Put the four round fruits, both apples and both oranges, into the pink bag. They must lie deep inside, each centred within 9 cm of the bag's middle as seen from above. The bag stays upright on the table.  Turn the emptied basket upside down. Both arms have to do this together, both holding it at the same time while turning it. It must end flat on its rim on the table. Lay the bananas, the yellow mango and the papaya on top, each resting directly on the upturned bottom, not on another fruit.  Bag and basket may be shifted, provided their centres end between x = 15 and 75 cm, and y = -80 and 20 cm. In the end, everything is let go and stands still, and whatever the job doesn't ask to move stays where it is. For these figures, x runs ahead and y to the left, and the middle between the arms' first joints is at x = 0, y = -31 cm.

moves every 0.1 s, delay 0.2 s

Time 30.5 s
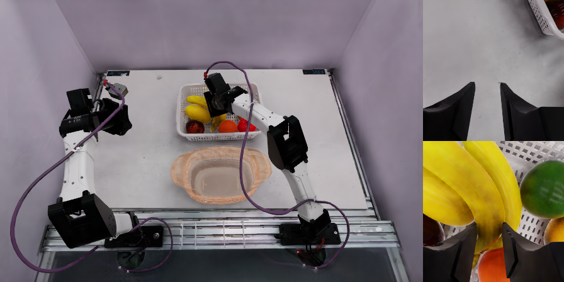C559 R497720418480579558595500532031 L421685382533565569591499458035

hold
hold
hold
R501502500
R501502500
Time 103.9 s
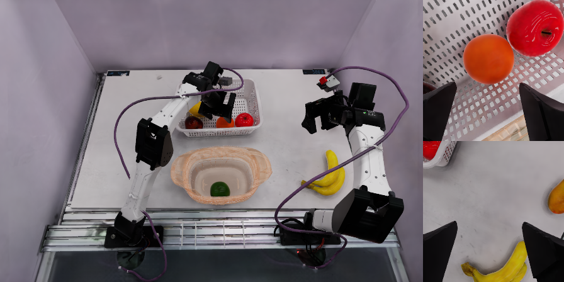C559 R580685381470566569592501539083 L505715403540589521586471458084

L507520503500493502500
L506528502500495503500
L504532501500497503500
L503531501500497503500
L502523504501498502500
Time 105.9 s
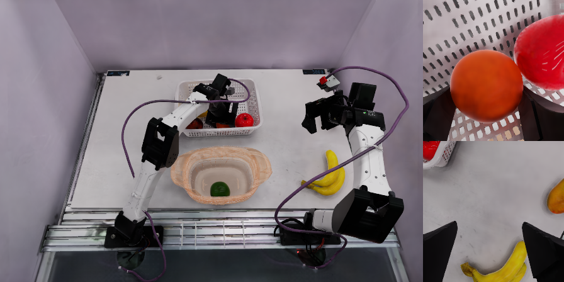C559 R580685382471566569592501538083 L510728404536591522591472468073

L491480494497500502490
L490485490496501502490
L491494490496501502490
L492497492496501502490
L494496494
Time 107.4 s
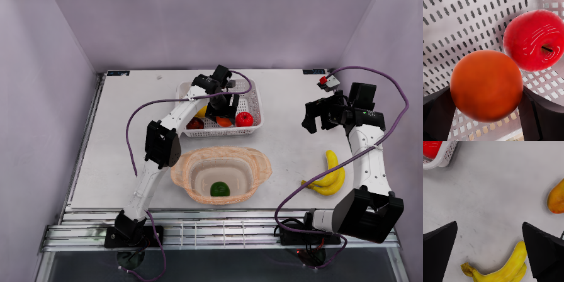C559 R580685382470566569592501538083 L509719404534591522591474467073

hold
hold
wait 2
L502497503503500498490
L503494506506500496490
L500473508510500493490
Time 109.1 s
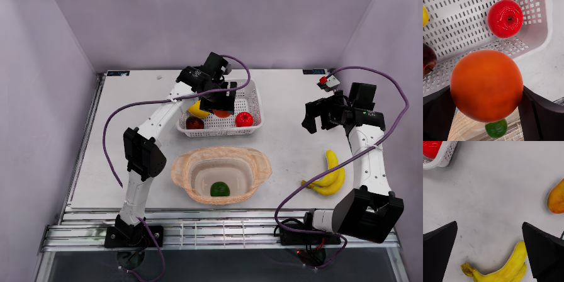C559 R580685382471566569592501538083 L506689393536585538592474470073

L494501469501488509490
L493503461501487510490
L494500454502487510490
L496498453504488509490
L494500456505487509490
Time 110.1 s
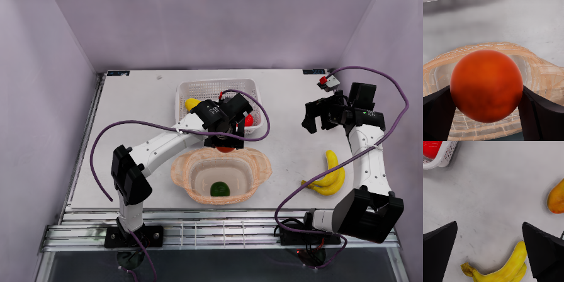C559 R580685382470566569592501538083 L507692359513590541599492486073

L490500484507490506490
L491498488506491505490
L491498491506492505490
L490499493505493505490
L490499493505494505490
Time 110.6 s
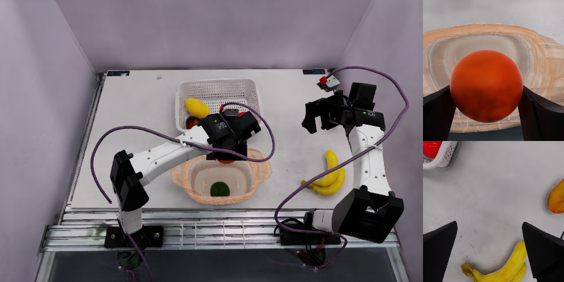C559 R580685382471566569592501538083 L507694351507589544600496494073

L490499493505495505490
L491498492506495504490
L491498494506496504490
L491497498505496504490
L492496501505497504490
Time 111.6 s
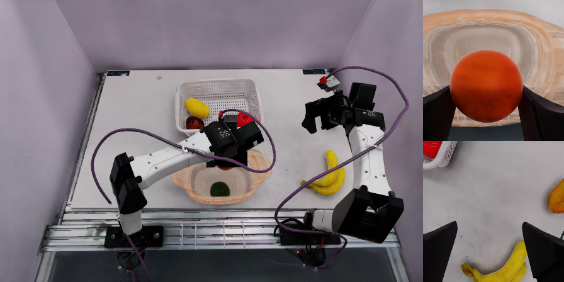C559 R580685382470566569592501538083 L506695347502589547600499499073

L498497501
L499498501
hold
hold
L502499500
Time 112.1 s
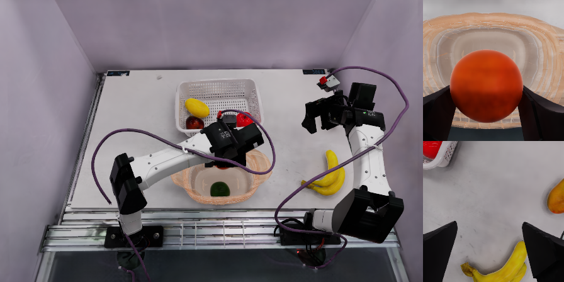C559 R580685382471566569592501538083 L504694347498587549600502500073

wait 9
L500510498
L499522497
L497537497
L497547497
L501542499
L504542501
L506542503501500497490
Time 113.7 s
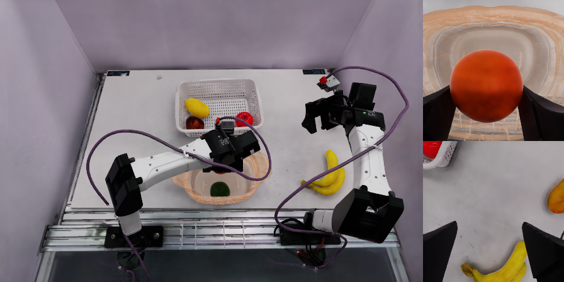C559 R580685382470566569592501538083 L502703346497587549600504500073

L504534502
L504534503
L503536505
L501541506
L499543506
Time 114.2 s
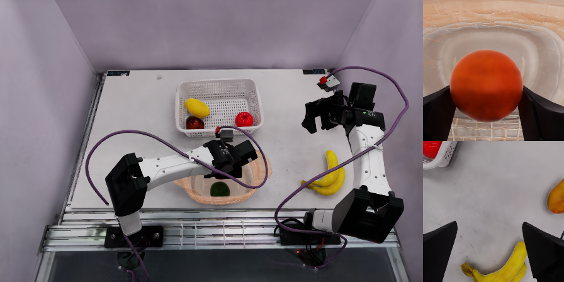C559 R580685382471566569592501538083 L503715346499587550600501500073

L501539506
L499537506
L497532506
L496529505498500503490
L495524504498500503490
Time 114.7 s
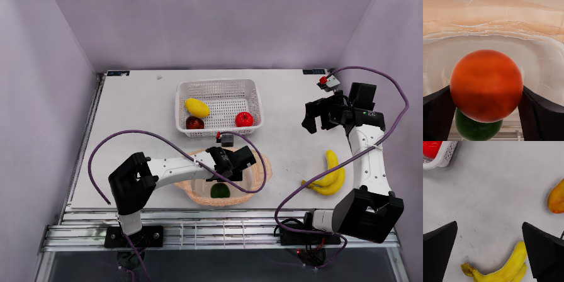C559 R580685382471566569592501538083 L505724348502586551600498499073

L494522502498500503490
L492520501497500504514
L491520500497500504512
L491519500497500505512
L491519499497500505500
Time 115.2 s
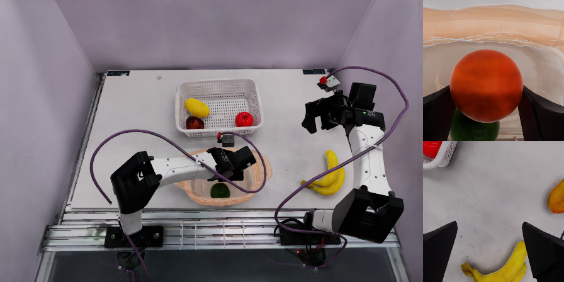C559 R580685382470566569592501538083 L506725349503585552600497499078

L491517498497500504500
L494512498498500503500
L497504499
L503497501
L506492501
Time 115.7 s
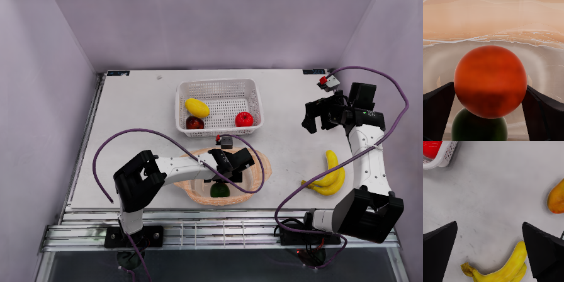C559 R580685382471566569592501538083 L503730349499587550600501500084

L505486500
L505479498
L504476497
L503476496
L503479496
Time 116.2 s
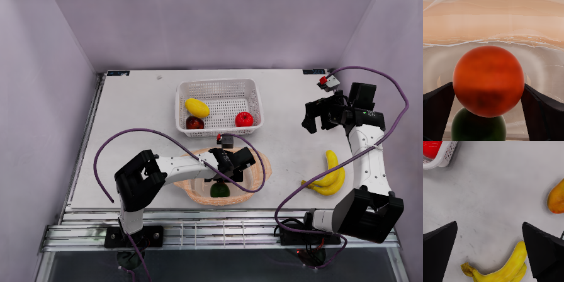C559 R580685382471566569592501538083 L504729349499587549600502499084

L504481496
L504483497
L505483498501500497500
L505483499501499497500
L506483499501499497500
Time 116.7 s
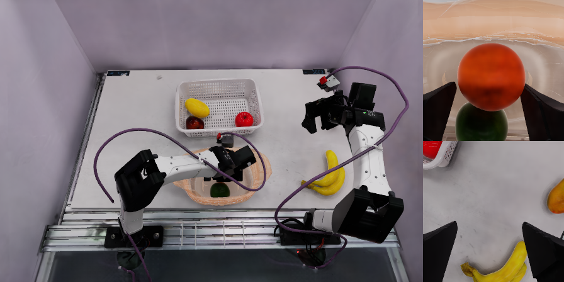C559 R580685382470566569592501538083 L503728349497587548600504499084

L506485499502499496500
L503489499501499497500
L501494498
L500498499
hold
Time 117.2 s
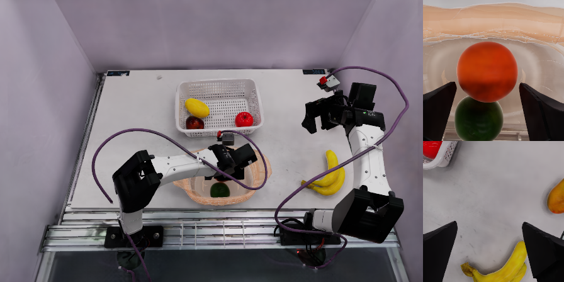C559 R580685382470566569592501538083 L504724349499587549600501500084

hold
L501502500
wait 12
L502490502
L504480503
L503461502
L497449499
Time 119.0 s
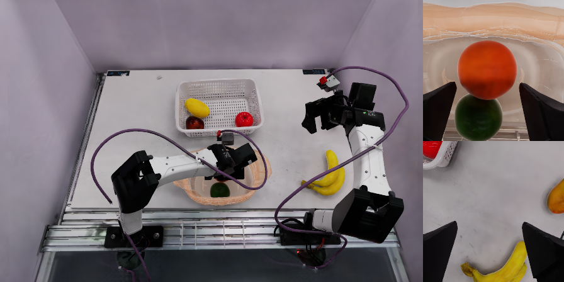C559 R580685382470566569592501538083 L505722349500587550600500501084

L491441497498505501500
L486436496498509498500
L487439509498512496500
L491438522498514493500
L496455538499513493500
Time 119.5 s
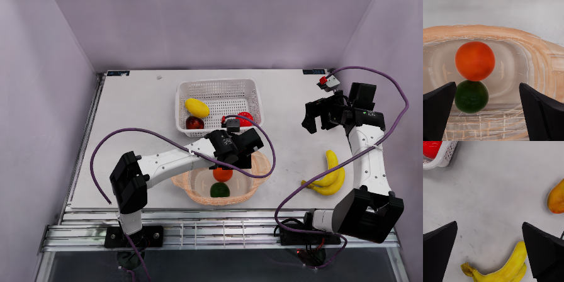C559 R580685382470566569592501538083 L510702350508586551600494496084

L499476541498513495500
L503495539497514497500
L510508539497515497500
L514512542498515495500
L515510544500514493500
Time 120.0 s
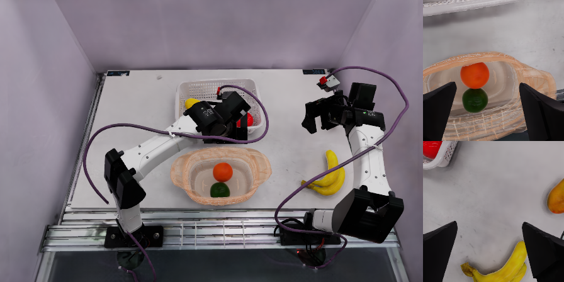C559 R580685382470566569592501538083 L510686364523584549597482485084

L513504533501511493500
L514503534502511492500
L515504536502511491500
L518506544503512489500
L513507536502509492500
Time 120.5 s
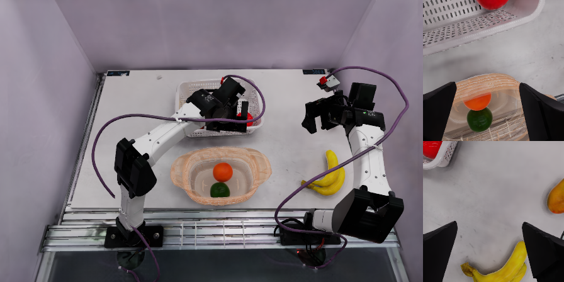C559 R580685382470566569592501538083 L513691377532584543594477475084

L513509535502510492500
L515506536503511490500
L518506543504512488500
L512505535503509491500
L512508534503509491500
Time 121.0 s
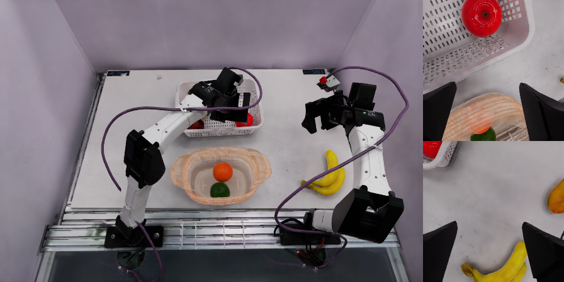C559 R580685382470566569592501538083 L518695390543581540589470467084

L513507529503510491500
L516505530503510490500
L512506530503509491500
L509505526503507493500
L507506518502506495500
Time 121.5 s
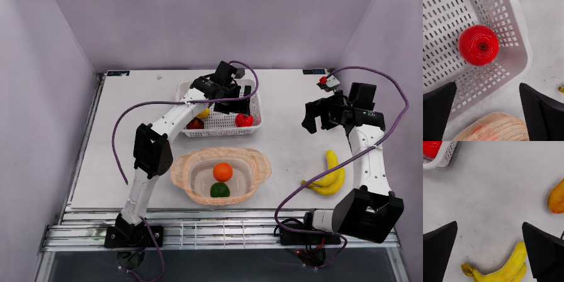C559 R580685382470566569592501538083 L522700402552576538584463460084

L507504513501505496500
L507504509500505497500
L505505508500504498500
L502508506498503499500
L500510504498503500500
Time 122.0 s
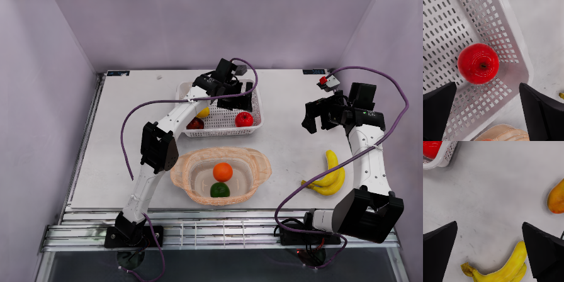C559 R580685382470566569592501538083 L525702408557574537580460456084

L501510504498503500500
L499508503498503500500
L498505502498502499500
L497503501
L497502500
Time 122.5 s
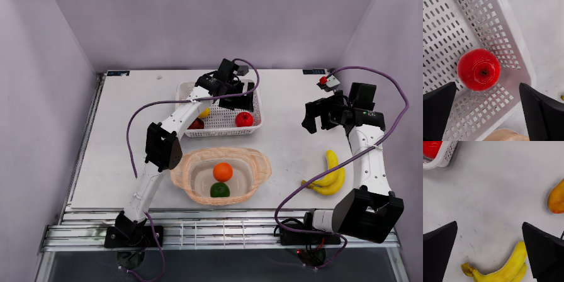C559 R580685382470566569592501538083 L527705409557574535580460455084

L497502500
L497502501
L497502501
L497502501
L498503500
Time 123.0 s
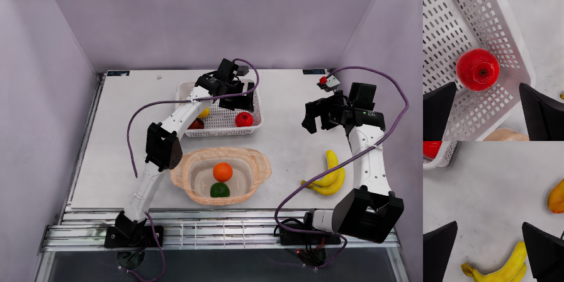C559 R580685382470566569592501538083 L527705409558574534579459455084

L500503499
L501503498
hold
hold
L501497501
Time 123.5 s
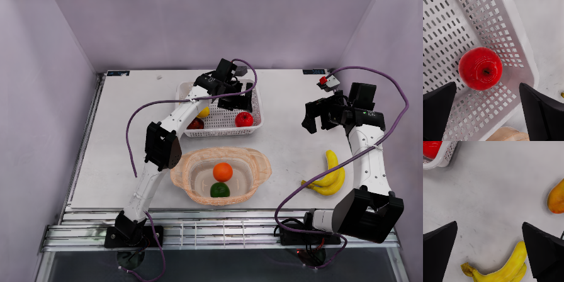C559 R580685382470566569592501538083 L525706409558575533579458455084

L501497501
L502496501
L502497501
L501497501
L501497501
L501497501
L501497500
L501497500
L501497500
L501498500
L500498500
L497494501502500499500
L494490501504500498500
L497505498505500502500
L501515496506500505500
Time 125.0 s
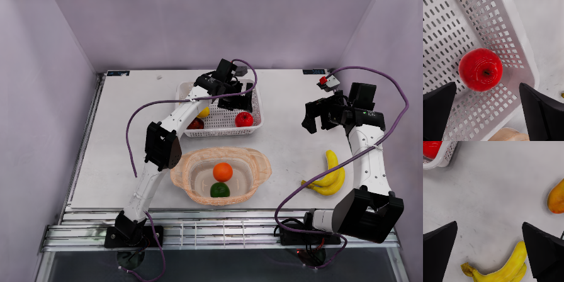C559 R580685382470566569592501538083 L526707410558574533579458455084

L504512499507500505500
L506520500507499507500
L509526498507499509500
L509531498505499509500
L507536498503498508500
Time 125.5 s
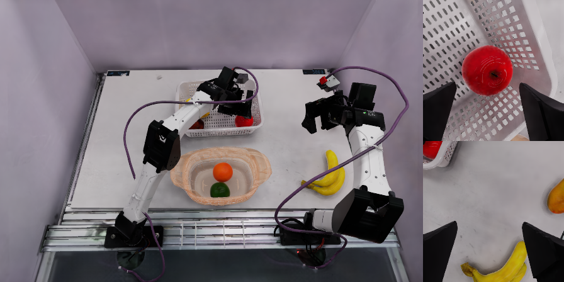C559 R580685382470566569592501538083 L526715408554576535581464453084

L504539499501498506500
L500545500499498506500
L499543500497498506500
L500536500497498505500
L500527500498498505500
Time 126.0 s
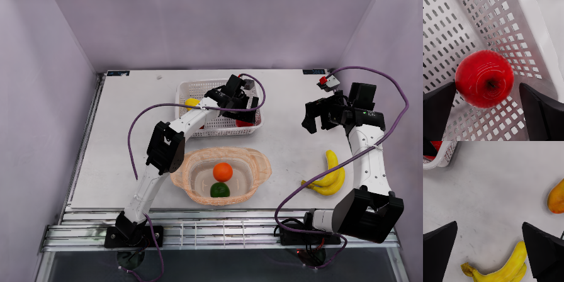C559 R580685382470566569592501538083 L530721407551577538582470451084

L501517501499498504500
L500517500499499504500
L500518499498499503500
L498517498498498504460
L498517498498499504460
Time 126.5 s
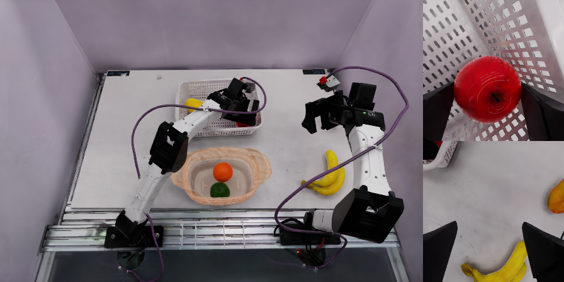C559 R580685382470566569592501538083 L530725408550578538582471451084

L497517498498498504460
L497516498498499503460
L497517498498499503460
L497517498498499503490
L499507503498499503490
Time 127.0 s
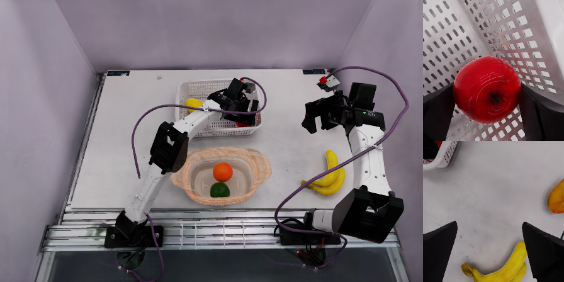C559 R580685382470566569592501538083 L531726408550578538582471451077

L501497507498499503490
L499490507498499503490
L495483502498499502490
L490480495498499502490
L490478495
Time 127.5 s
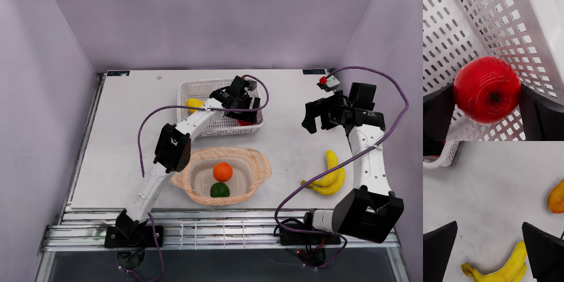C559 R580685382470566569592501538083 L532725410549578539583472452076

L492479496
L494478498
L496477499
L497476500
L497476500
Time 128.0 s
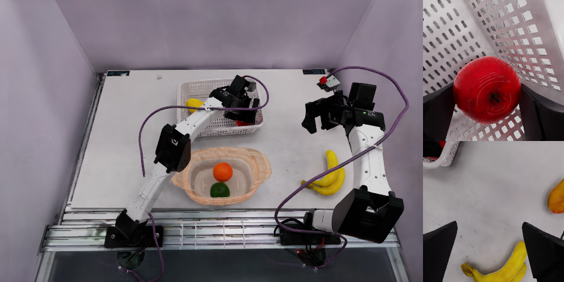C559 R580685382470566569592501538083 L531726409547581536584473453076

L497476501
L497477500
L499478500
L500480501502500498490
L501489502
L500498501
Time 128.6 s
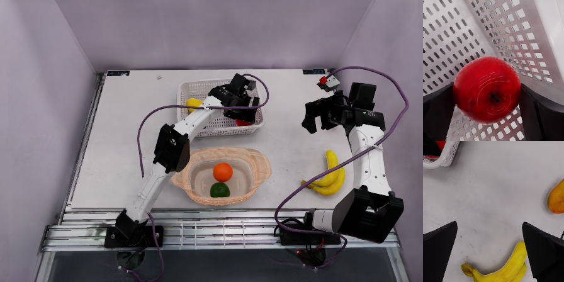C559 R580685382470566569592501538083 L530721408547580537584472453076

L500505501
L499509500
L499508500
L500508501
L500507501
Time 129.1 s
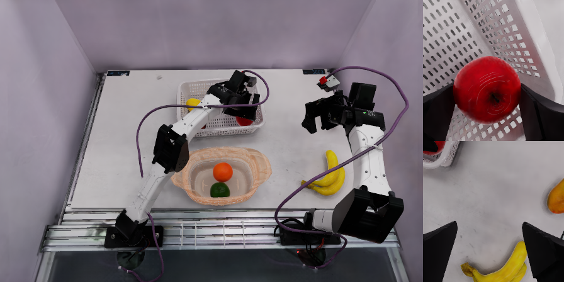C559 R580685382470566569592501538083 L530718408548579538583472452076

L500507501
L500507501
L500507501
L500507501
L500507501
L500506500
L500504500
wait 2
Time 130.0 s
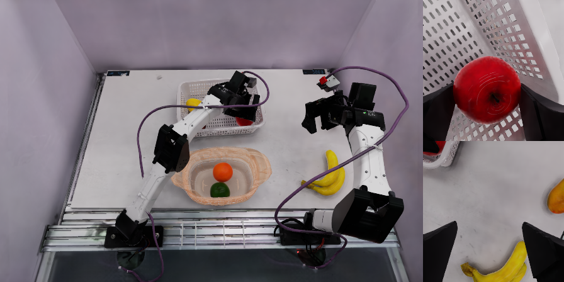C559 R580685382470566569592501538083 L530719408548580537584472453076

hold
L502495504504500497490
L503492507506500494490
L499471508509500492490
L496439510512500489490
L499429511513501489490
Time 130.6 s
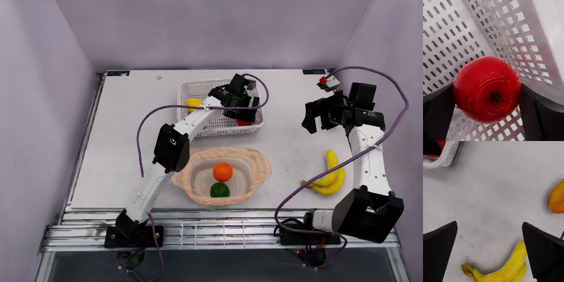C559 R580685382470566569592501538083 L530724408547580537584472453076

L501417507515507488490
L501418501515513489490
L500418488514520491490
L498412480515524492490
L497426479512519494490
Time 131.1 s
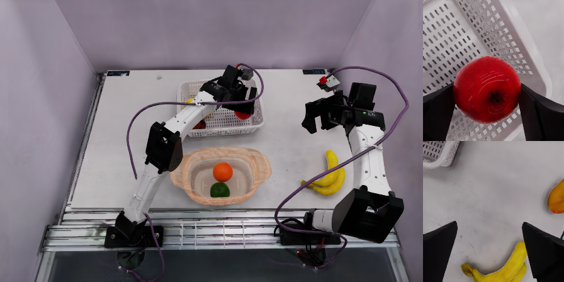C559 R580685382470566569592501538083 L529708412556571543579470446076

L496436469509519496490
L495450460506519498490
L493459452503520500490
L492469445501522502490
L493477440500523502490
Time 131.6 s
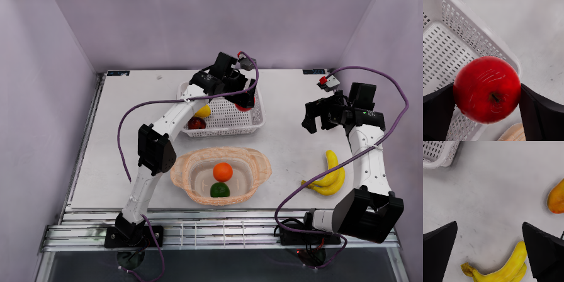C559 R580685382470566569592501538083 L527689406567564537565473428076

L494484439499522503490
L495491436498522503490
L498493436499523503490
L498494437499523502490
L496495438499523502490
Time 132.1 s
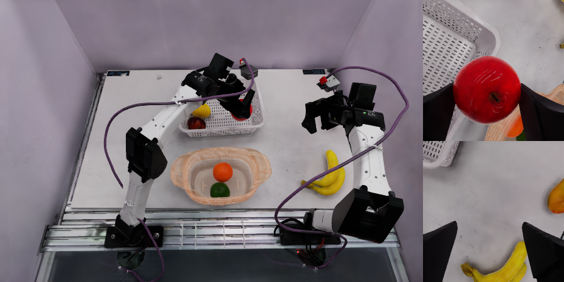C559 R580685382470566569592501538083 L523685390571568521549475417076

L495496438499523501490
L494497439499522501490
L494498438499523500490
L495497437500523499490
L494498437500523499490
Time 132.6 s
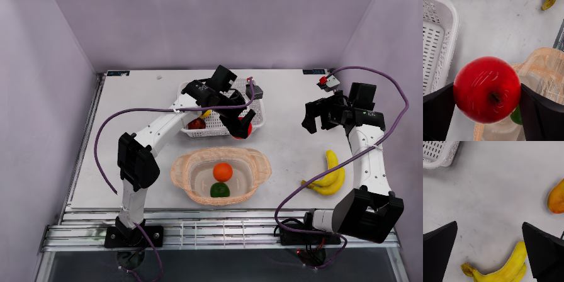C559 R580685382470566569592501538083 L521687372570571503529475408076

L494498437500523498490
L494498440500522497490
L493499445500520497490
L494499453500517497490
L495497460500514497490
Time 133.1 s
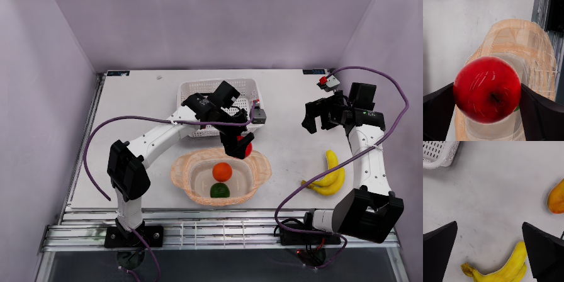C559 R580685382470566569592501538083 L518689353568572488507477403076

L496497465500512497490
L496496469499511497490
L496496472499510496490
L497495474499509496490
L496496475499508497490
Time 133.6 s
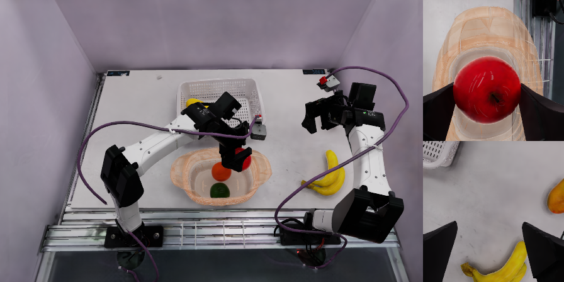C559 R580685382470566569592501538083 L517691344566572480495478403076

L498495475499508497490
L498495475499508497490
L498495477498507497490
L497495480498506497490
L497495483498505497490
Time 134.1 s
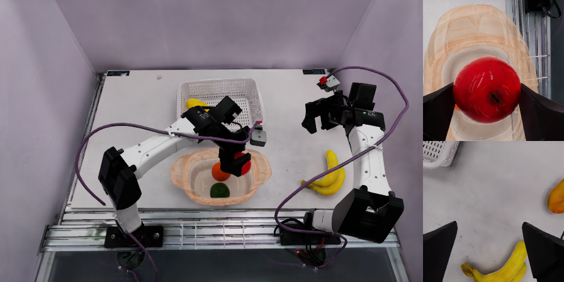C559 R580685382470566569592501538083 L516691340565572477489479403076

L497495484498504497490
L497494484498504497490
L498494485498504497490
L499493487499503497490
L500495491499502498490
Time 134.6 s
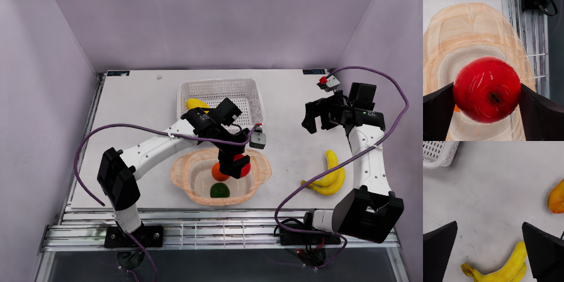C559 R580685382470566569592501538083 L516691338565571475487478403076

L500500496
L500502499
L500503501
L500503501
L500502502
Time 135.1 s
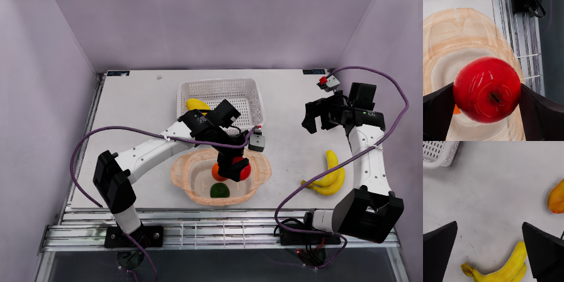C559 R580685382470566569592501538083 L516689335567569473484478404076

L500502502
L500502501
L500502501
L500502501
L500502501
L500502501
L500502501
L500502501
L500502501
L500502501
L500502501
L500502501
L500502501
L498512501503500500490
L496522500506500499490
L495535501511500499490
L496534503516500496490
L502516507518501493490
L507513510519500491490
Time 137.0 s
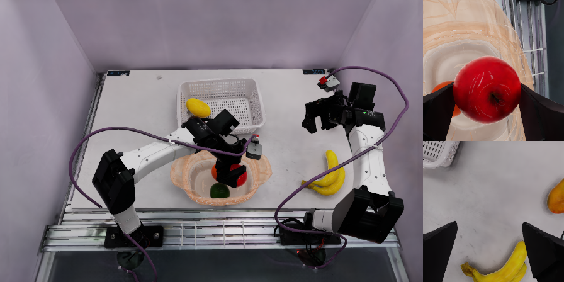C559 R580685382470566569592501538083 L513701333563572472485476404076

L510515513520500491490
L509523511516500492490
L510524510513500494490
L509521511510499496490
L509521510507499497490
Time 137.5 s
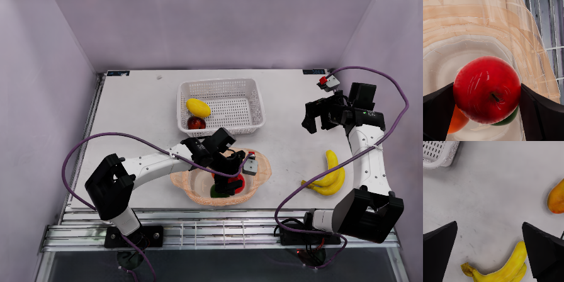C559 R580685382470566569592501538083 L513714333566572481482490402076

L511518509506499497490
L510517508505499498490
L508512507504499498490
L508507506504499498490
L506503506504499499490
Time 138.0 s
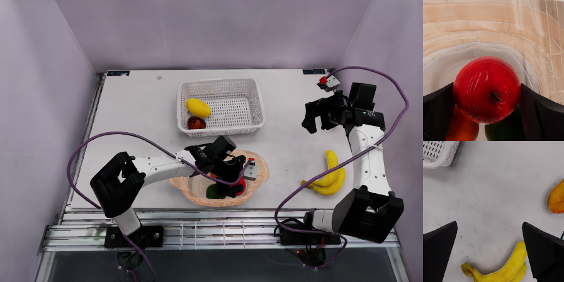C559 R580685382470566569592501538083 L515723334568572484483495402076

L505501506503499499490
L504500505503499500514
L503499505502499500509
L502498504502499500509
L503498504
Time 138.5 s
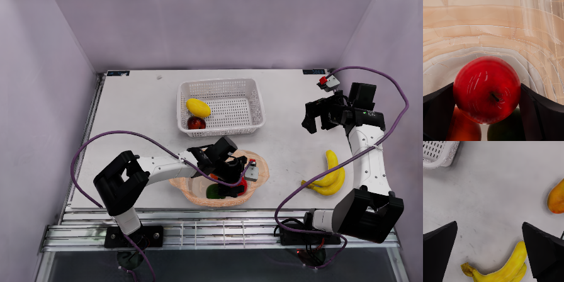C559 R580685382470566569592501538083 L516725335569571485482496402079

L503498504
L503497504
L502497504
L504494504
L506490505
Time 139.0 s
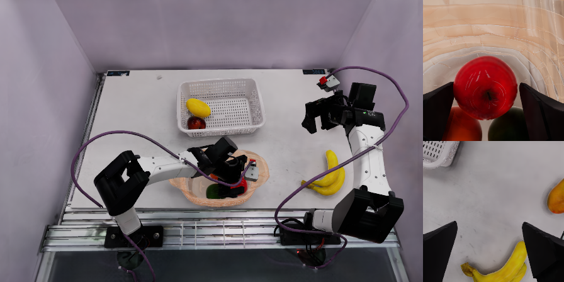C559 R580685382470566569592501538083 L516725335568572486483497402084

L504484504
L499481502
L494483499
L492483499
L494484498
